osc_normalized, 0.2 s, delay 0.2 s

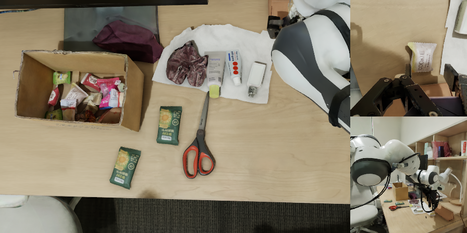R 749 -55 65, 3 1 -100, 29 96 2, 51. Camera 469 132 868, 19 12 -97, -14 -98 -15

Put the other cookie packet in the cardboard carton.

[0.000, 0.004, 0.000, 0.000, 0.003, -0.001, -0.15]
